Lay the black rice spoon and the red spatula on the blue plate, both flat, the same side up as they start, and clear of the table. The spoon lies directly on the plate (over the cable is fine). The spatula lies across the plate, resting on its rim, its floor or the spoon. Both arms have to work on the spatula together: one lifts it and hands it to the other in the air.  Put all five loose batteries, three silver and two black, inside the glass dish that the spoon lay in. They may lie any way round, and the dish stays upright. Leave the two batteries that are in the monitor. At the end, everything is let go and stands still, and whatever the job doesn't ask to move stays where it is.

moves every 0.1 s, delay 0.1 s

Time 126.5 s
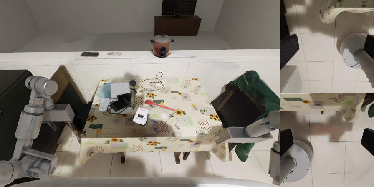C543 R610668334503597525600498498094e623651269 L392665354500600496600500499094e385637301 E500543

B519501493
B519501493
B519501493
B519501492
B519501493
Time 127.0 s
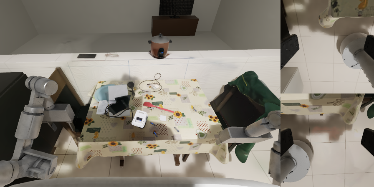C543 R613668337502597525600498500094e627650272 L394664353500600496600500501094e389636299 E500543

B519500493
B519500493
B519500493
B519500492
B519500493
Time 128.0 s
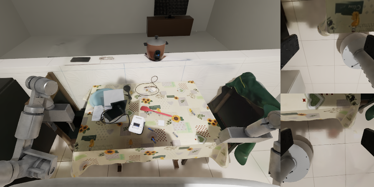C543 R612671334503597525600498498094e625653268 L394667354500600496600500500094e388639300 E500543

B519499492
B519499492
B519499493
B519499493
B519500493
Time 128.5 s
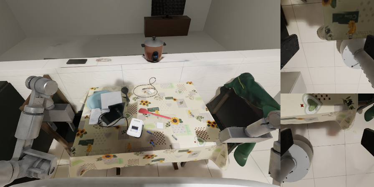C543 R615669341502597525600498500094e629651275 L396666357500600496600500501094e391637304 E500543

B519500493
B519500493
B519499493
B519499493
B519499493
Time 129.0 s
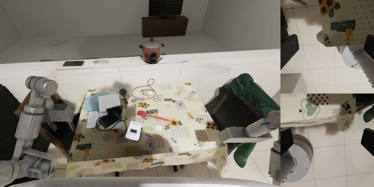C543 R610668334503597525600498498094e623651269 L392665355500600496600500499094e385636301 E500543

B520499492
B520499493
B520499493
B519499493
B519499493
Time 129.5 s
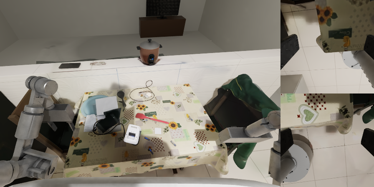C543 R610667335503597525600498498094e623650269 L391664355500600496600500500094e385636301 E500543

B519500493
B519500493
B519500492
B519499493
B519499493
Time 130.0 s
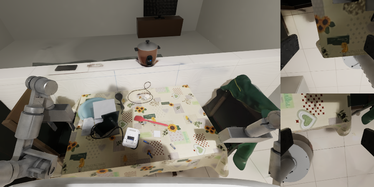C543 R611672337503597525600498498094e624655272 L392669357500600496600500500094e386640303 E500543

B519499493
B519499493
B520499493
B520499492
B520500492
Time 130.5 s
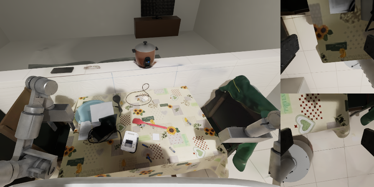C543 R613667334503597525600498497094e625649268 L394663356500600496600500499094e387635302 E500543

B519500493
B519500493
B519499493
B519499493
B519499493
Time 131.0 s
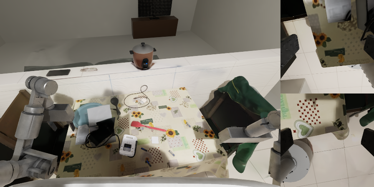C543 R611666332503597525600498499094e624648267 L392663352500600496600500500094e386634298 E500543

B519499493
B519500493
B520500493
B520500492
B520499493
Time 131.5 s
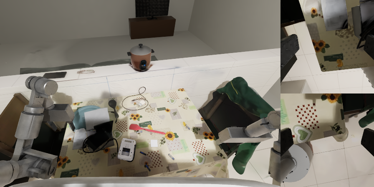C543 R610667330503597525600498496094e622650264 L392664355500600496600500497094e385636301 E500543

B519499493
B519499492
B519499493
B519499493
B520499493
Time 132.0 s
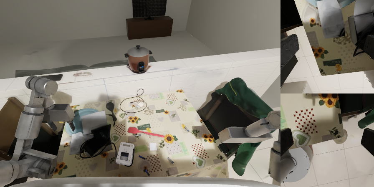C544 R613672333503597525600498499094e627654268 L395668353500600496600500500094e389640299 E500543

B520500493
B520500493
B519500493
B519499492
B519499493
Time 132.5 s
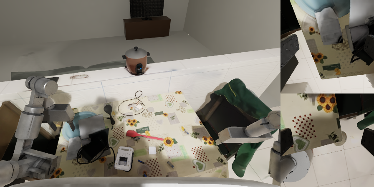C542 R612665334503597525600498497094e624647268 L393661356500600496600500499094e387633302 E500543

B519499493
B519500493
B519500493
B519500493
B520499493
